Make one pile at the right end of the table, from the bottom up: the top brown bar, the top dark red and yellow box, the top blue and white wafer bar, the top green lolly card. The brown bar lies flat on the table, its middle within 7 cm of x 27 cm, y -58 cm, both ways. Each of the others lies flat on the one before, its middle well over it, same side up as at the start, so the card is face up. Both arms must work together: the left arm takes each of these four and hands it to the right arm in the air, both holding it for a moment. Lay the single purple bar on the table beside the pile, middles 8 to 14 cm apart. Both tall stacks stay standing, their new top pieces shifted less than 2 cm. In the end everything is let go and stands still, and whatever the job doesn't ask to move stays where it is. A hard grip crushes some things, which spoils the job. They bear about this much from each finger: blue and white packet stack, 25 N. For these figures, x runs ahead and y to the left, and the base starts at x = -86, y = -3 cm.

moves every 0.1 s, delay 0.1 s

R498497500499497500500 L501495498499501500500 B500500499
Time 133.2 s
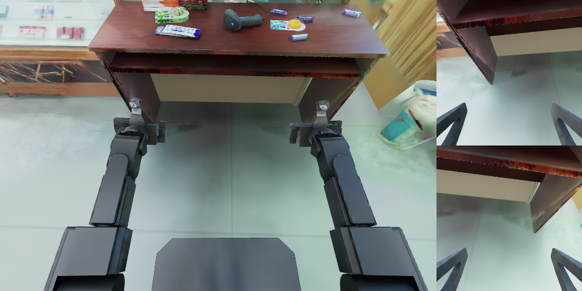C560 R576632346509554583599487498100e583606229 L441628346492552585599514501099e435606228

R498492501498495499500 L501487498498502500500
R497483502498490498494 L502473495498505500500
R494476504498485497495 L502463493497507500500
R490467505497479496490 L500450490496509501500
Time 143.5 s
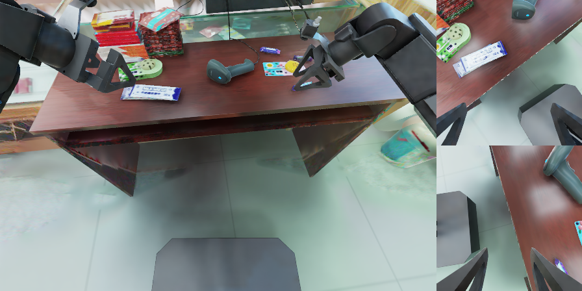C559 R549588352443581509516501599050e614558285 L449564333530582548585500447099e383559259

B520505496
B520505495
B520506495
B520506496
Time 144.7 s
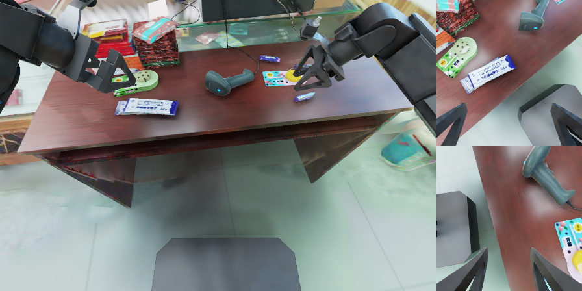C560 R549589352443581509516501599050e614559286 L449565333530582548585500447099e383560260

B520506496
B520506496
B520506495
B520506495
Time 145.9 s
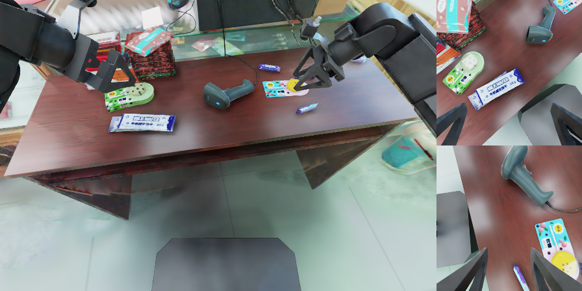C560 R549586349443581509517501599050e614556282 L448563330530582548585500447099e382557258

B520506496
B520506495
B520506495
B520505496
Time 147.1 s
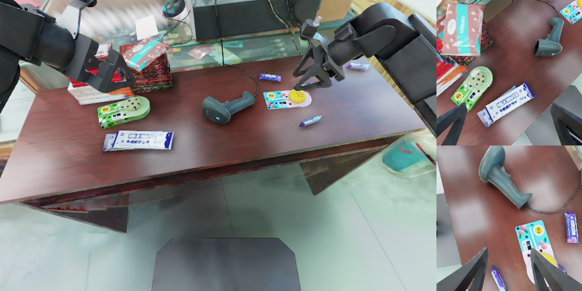C560 R552592351443581509517501599050e617563284 L451569332530582548585500447099e385564260

B520505496
B520505496
B520505495
B520506495
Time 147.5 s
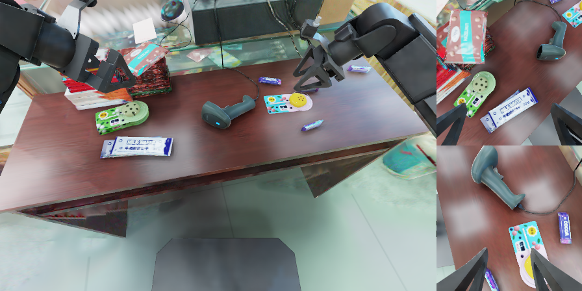C559 R551591350443581510517501599050e616561283 L451567332531582548584500446099e384562259

B520506496
B520506496
B520506496
B520506496
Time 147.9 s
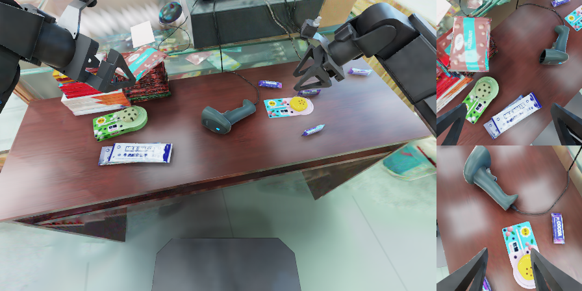C559 R550588349443581510517501598050e615558282 L450564331531582548584500446099e383559259

B520505495
B520505495
B520505496
B520505496
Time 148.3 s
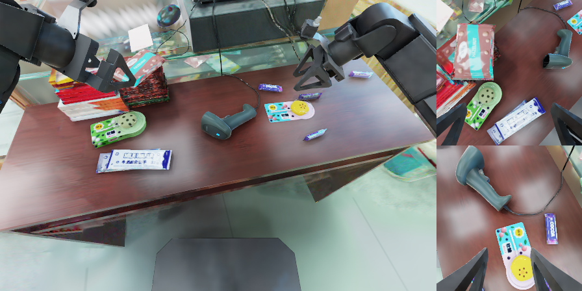C560 R549588351443581509516501599050e614559285 L448565332530582548585500448099e383560258

B520505496
B520505496
B520505496
B520505495
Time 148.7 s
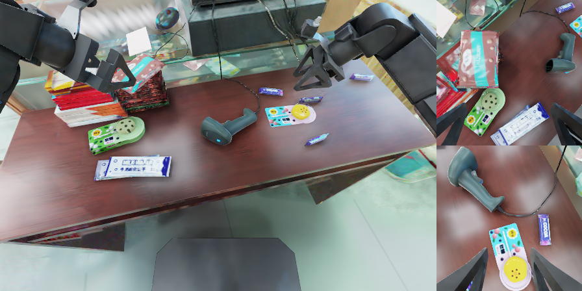C560 R551589350443581509517501599050e616560283 L451566331531582548585500447099e385561259

B520505495
B520505496
B520505496
B515504497
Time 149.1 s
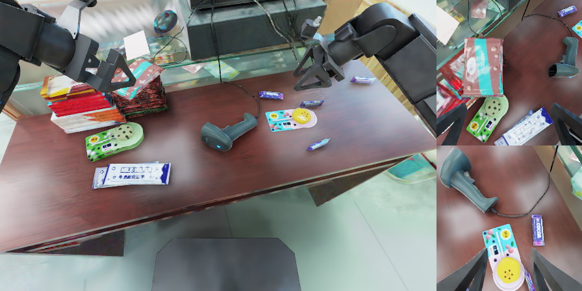C559 R550588353443581509516501599050e615559286 L450565334530582548585500447099e384560261

B511503498
B506501499
hold
hold
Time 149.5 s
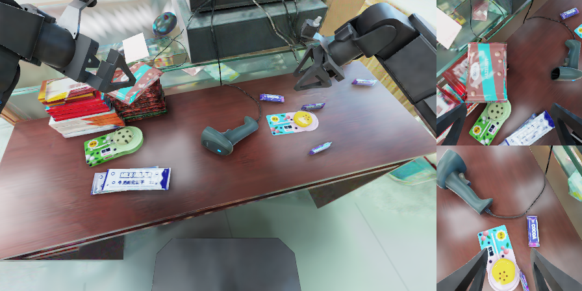C559 R549585351443581509516501599050e615556285 L449562332530582548585500448099e383557258

hold
R499504503 L499505504
R499508506 L497509508
R499517513500500500500e492496510 L493520516499498499500e494489499
R495522518e486497515 L490529522e493487500
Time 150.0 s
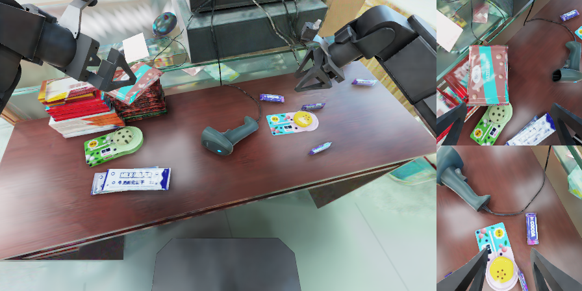C559 R550589353442581510516499599050e613556286 L449564335532580551585499447099e383556258

R494529524499499499500 L484534523497497502500
R492533528 L485530526499496501500
R492529527497501502500 L490525520
R496521525498502502500 L495521514e501497506
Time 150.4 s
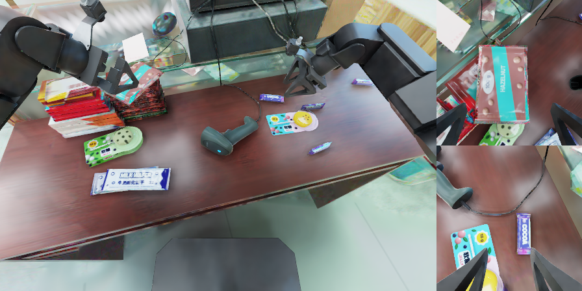C559 R547602361444583507512499599050e605556292 L443574343529581551587500450099e382553258

R499513521499502502500 L500512508e500495505
R497508514499502503500 L499505503
R499503508e496489508
R499498504e501491504
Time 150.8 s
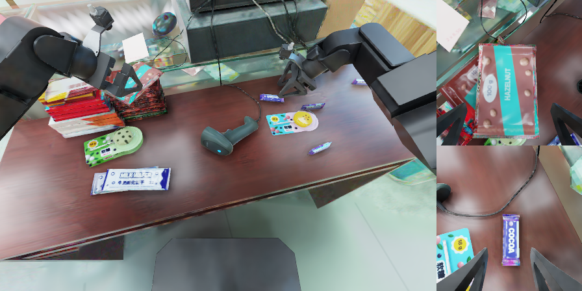C559 R546607366442581508514500599050e598555297 L444578345529582550586500450099e382553260

R502499501
R502499501
R502499501
R502499501
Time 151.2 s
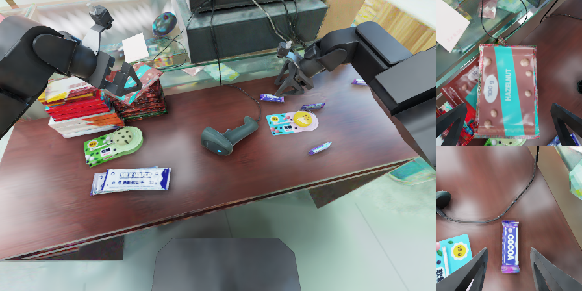C559 R545607366442581507513500599050e598554298 L444577345529582550587500450099e382553260

R502499501
R502498501
R502499501
hold
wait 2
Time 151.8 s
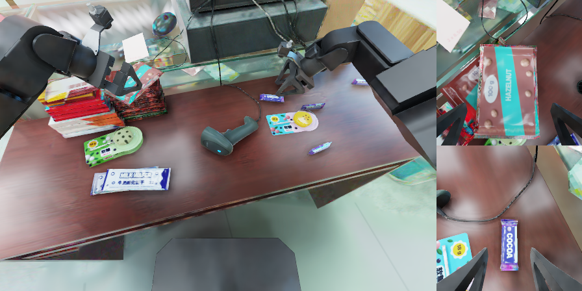C559 R545606367442581508513500599050e598553298 L444577345529582550587500450099e382553260

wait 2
R498505500
R497509500
R494515500
R494518499
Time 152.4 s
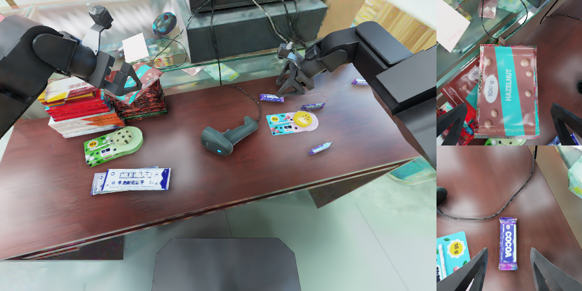C559 R546608367443582509513499599050e598553298 L444577345529582550587500450099e382553260

R493519499e492495507
R489517498e490495508
R493515498498498498500
R493509500
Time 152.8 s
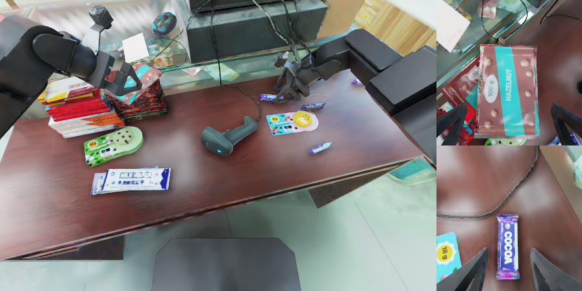C559 R545615367443582508514500599050e597552300 L444577345529582550587500450099e382553260

R492505501
R493503500
R495503499
R495501500
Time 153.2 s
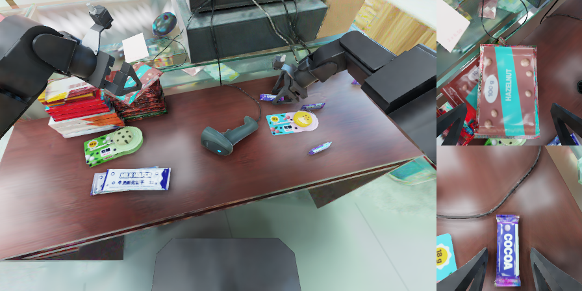C559 R545617367444582507514500599050e595551301 L444577345529582550587500450099e382553260

R495501499500499500495
R495501499500499500495
R495500500500499501490
R495501499500499500490
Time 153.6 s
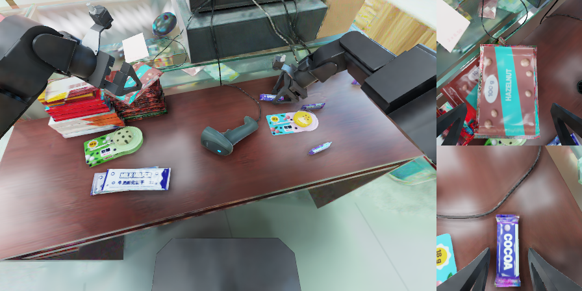C559 R544617367443582507513500599042e595551301 L444577345529582550587500450099e382553260

R497500500500500500490
R498500499500500501490
R499500499500500501490
R499500499500500501490
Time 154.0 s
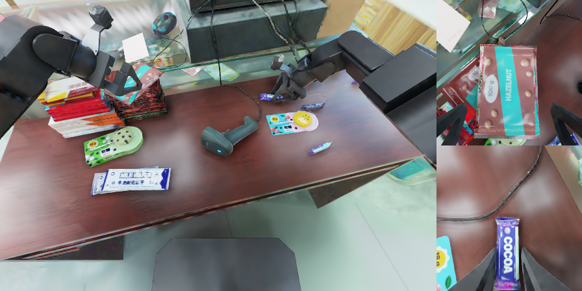C559 R544617367444583507513500599027e594551301 L444577345529582550587500450099e382553260

R500500500500500501490
R500500500500500500495
R501501500500500499495
R500493500500500500495
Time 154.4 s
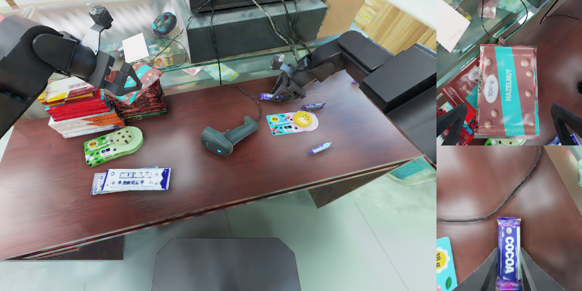C559 R544617367444582507513500599024e594551301 L444577345529582550587500450099e382553260

R500486500500500500505
R500470500501501501500
R502461499501502501500
R522463490502512501500e542512468
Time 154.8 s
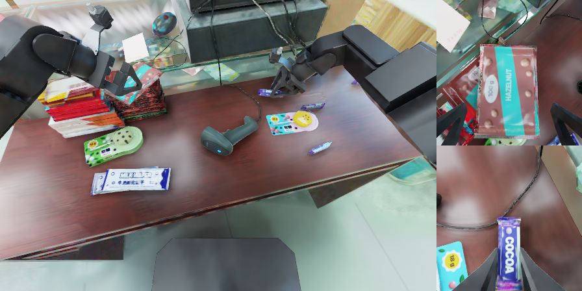C559 R541607367444582506513501599024e600553297 L444577345529582550587500450099e382553260

R541470480502523500500e559518448
R557490462502527497500
R554495458502530500500
R547494458503529500500
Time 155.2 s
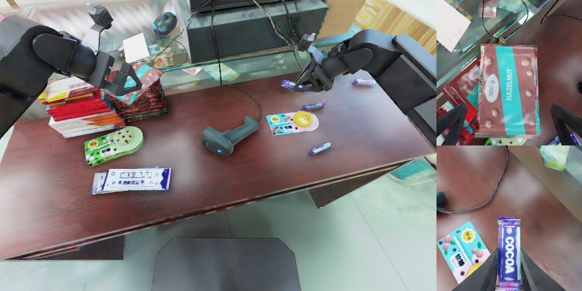C559 R562601359453583529555502583025e618559277 L444577345529582550587500450099e382553260

R546492460503529500500
R544498464503529500500
R540505468502528499500
R528514475501523499500
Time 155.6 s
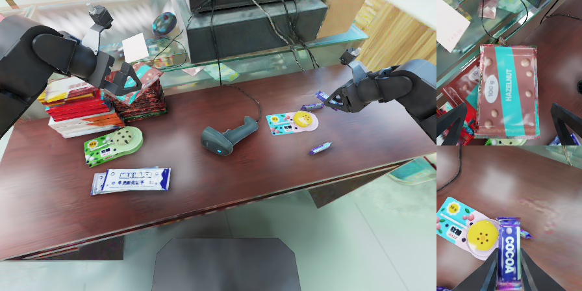C559 R582602346471583548586501551025e630564254 L444577345529582550587500450099e382553260

R519517482502519500500
R512515489501513500500
R507513492500509500500
R504505498501505500500
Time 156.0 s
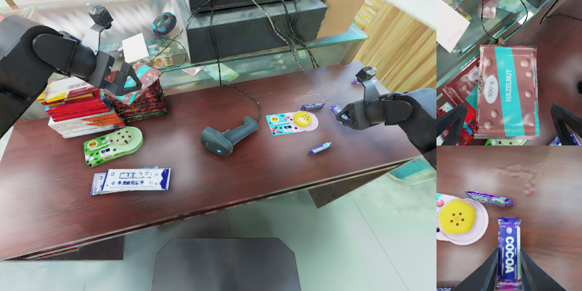C559 R588608341483583554595499532025e631567245 L443577345529582550587500450099e382553260

R499502499
hold
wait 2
R499504498499500500490 L500507501
R499510496497500499490 L500513503
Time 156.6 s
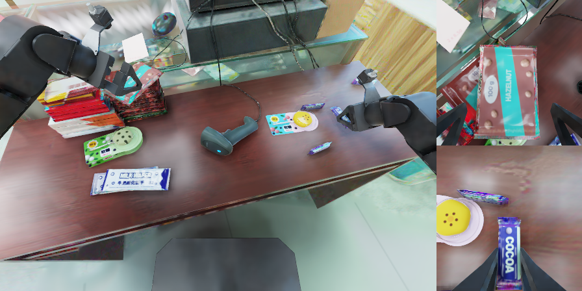C559 R589609341484582554596499529025e631568244 L444577345529581550587500450099e382553260

R500515495496500499490 L500518503
R501518495496500499490 L501521501
R503519495497500499490 L502519499
R502518494497500499490 L504515498
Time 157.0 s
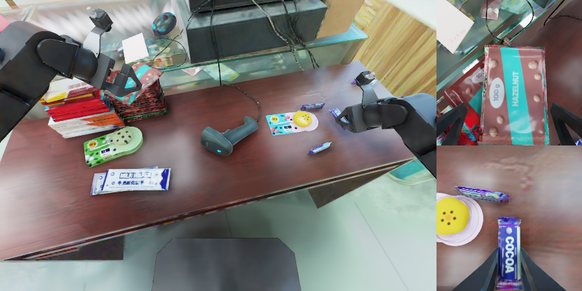C559 R589612341484583553596499530024e630568244 L442581347529581551587500451099e382553260

R501515494 L505510498
R500511496 L504510497
R500509497498500499525 L503509497498500500492
R501508497498500499525 L503510497498500500492
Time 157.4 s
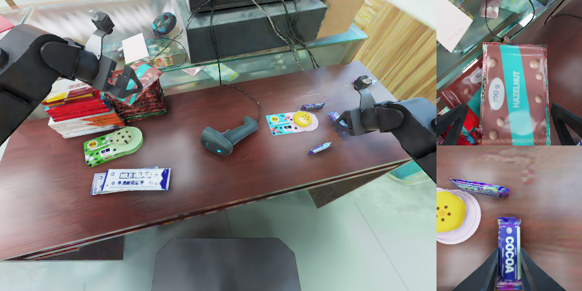C559 R589614340485584552596499530030e630569244 L442581347529581551587500451096e383554260

R501508497498500500519 L504509497498501500485
R501508497 L503507498499501501485
R501508497 L501503499500500500485
R500506497 L500502499500500500492
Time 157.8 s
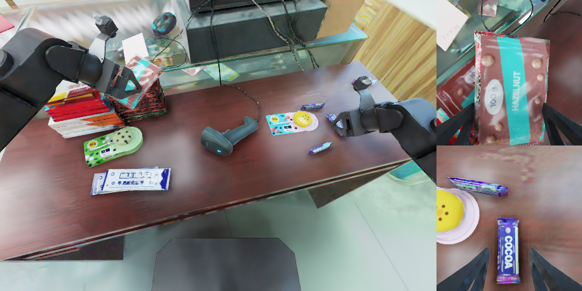C559 R590614340485584552596499529048e630569244 L443583347529581550587500450076e383555260

R499504498 L501502499
R500502499
hold
hold
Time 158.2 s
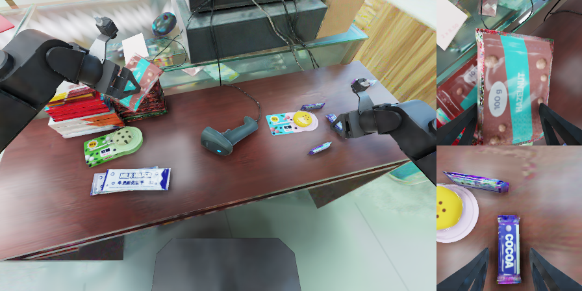C559 R590616339485585551596499529048e630569244 L443583347529582550587500450071e383555260

L500495500
L500489500
L506476499500502500500
L511463499501504499500
R500493499 L534464496504513498500e502486517
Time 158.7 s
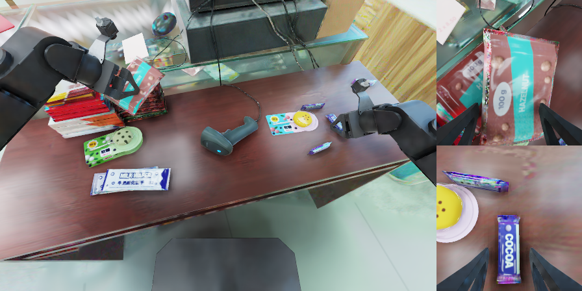C559 R590616339485585551596499529048e630569244 L444580345529584546586499449071e384554262

R500487498 L551477490504520498500e508492521
R499470498 L565491483502525500500
R497457498503498500500 L571493482502526499500
R487440499506488501508 L572492482502527498500
